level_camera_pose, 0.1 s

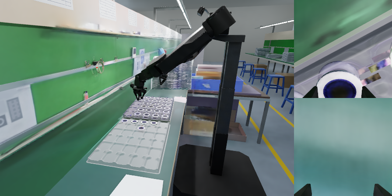R 125 347 1513, -26 96 1, 8 1 100, 57. L -58 431 1323, -4 100 2, 68 1 74, 38. Camera 472, 0 31 95, 100 0 0
R531587628474596501508501600057 L486608581496600502568501574038

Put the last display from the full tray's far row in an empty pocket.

L485606581497600501567501574034
